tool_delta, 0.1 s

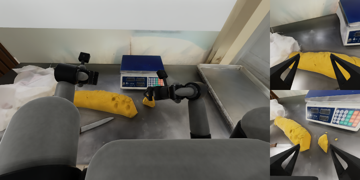R 100 443 396, -50 67 54, 86 31 40, 89. L -257 390 463, -14 67 73, 98 21 -1, 89. Base. Camera 578, 1 73 69, 100 -2 0

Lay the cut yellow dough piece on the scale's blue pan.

R500500500500500500499 L500500500500500500500 B503501500
